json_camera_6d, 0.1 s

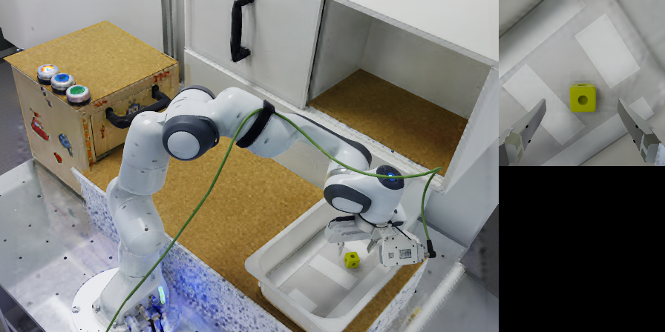R 287 231 1479, -9 62 78, 98 -7 17, 80. Camera 1198, 6 -75 -66
{"arm": {"position": [0.287, 0.231, 1.479], "rotation": [-0.159, -0.778, 0.608, 0.983, -0.069, 0.170], "gripper": 0.080}}

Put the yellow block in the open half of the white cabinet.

{"arm": {"position": [0.286, 0.233, 1.482], "rotation": [-0.161, -0.777, 0.608, 0.983, -0.070, 0.170], "gripper": 0.080}}
